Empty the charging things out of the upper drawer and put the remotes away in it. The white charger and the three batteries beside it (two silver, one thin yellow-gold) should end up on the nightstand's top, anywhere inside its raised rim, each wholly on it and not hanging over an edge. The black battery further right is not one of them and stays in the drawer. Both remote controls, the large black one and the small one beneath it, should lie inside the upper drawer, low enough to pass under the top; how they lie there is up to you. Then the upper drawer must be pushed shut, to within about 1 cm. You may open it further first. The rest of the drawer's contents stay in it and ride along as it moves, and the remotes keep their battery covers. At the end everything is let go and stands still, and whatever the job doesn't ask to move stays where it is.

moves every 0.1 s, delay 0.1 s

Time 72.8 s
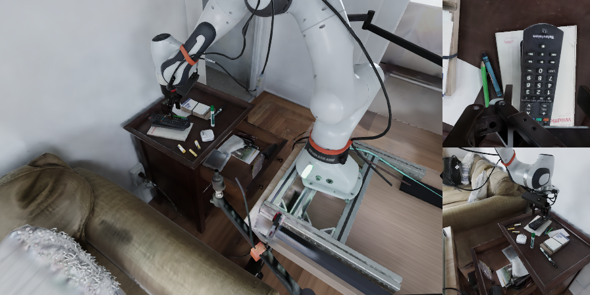C546 R446691480502600498466499406073e535554446

R487533508501501503500
R488523508502501503500
R488517508502501502500
R489512507502501502500
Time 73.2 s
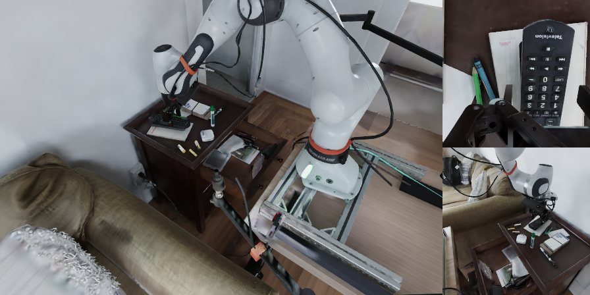C546 R446698480501600498465499406073e533559447

R490510506
R491508506
R492508506
R492508506
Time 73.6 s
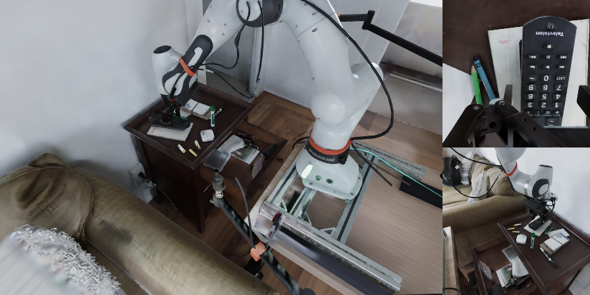C546 R445698480501600498465499406073e532560447

R492508505
R493508504
R495506503
R497504502
